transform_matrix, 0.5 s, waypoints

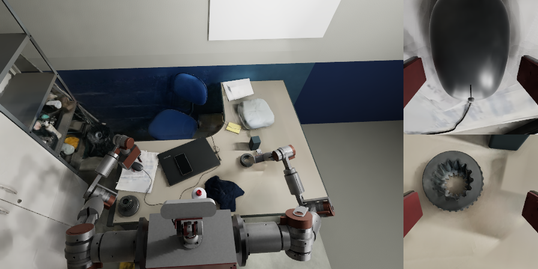R 555 -433 111, 45 11 -89, 22 -98 -1, 84. L 583 378 32, -8 -15 -99, 86 -51 0, 78. Camera -149 -21 1428, 57 -4 -82, -6 -100 1
right matrix: 0.867 0.219 0.448 0.555 0.191 -0.976 0.108 -0.433 0.461 -0.008 -0.888 0.111; gripper: 0.084
left matrix: 0.500 0.862 -0.082 0.583 0.849 -0.507 -0.149 0.378 -0.170 0.005 -0.985 0.032; gripper: 0.078

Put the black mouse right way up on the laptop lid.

right matrix: 0.868 0.222 0.444 0.554 0.195 -0.975 0.107 -0.432 0.457 -0.006 -0.890 0.109
left matrix: 0.507 0.858 -0.084 0.583 0.845 -0.514 -0.147 0.378 -0.169 0.003 -0.986 0.027; gripper: 0.035
